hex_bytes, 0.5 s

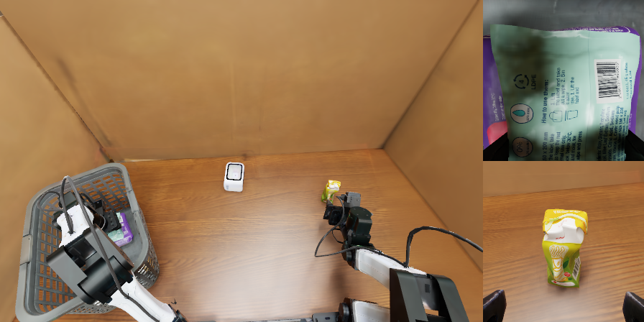R 362 718 420, 15 39 91, 99 -1 -16, 80. L -517 753 340, -15 96 24, 84 0 54, 63. Camera 851, -2 74 67, 100 2 0

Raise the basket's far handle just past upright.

8008008008008008003538188017CD7E88077FE275
